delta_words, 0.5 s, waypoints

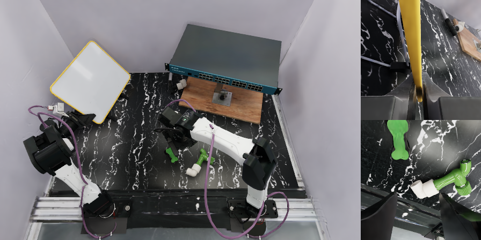R 12 821 345, -11 97 20, 86 -1 51, 58. L -426 859 529, 43 7 90, 70 -66 -28, 4. Camera 953, 0 86 50, 100 -1 0

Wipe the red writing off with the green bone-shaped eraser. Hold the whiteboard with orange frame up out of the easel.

R right 0 open 1 L down 8 near 1 tipaway 0 close 4
